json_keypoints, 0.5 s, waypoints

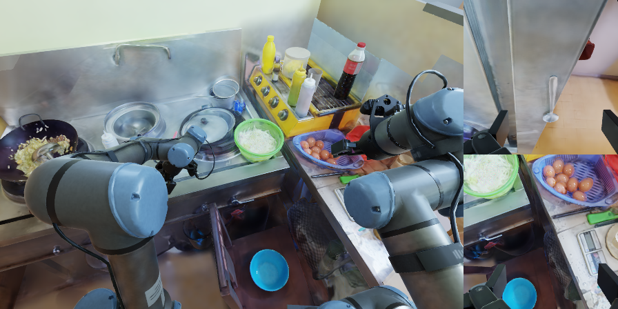R 376 -358 373, 49 2 -87, 0 -100 -3, 88. L 452 294 50, -31 59 -74, -89 -46 0, 88. Camera -72 -43 859, 67 3 -74, 5 -100 0
{"right": {"points": [318.2, -360.4, 478.0, 376.7, -304.0, 374.6, 376.2, -411.5, 371.6]}, "left": {"points": [488.9, 222.2, 138.6, 403.9, 268.6, 49.7, 499.2, 318.5, 49.7]}}

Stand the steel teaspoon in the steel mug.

{"left": {"points": [471.8, 249.2, 105.5, 386.6, 296.0, 16.9, 482.1, 345.5, 16.5]}}
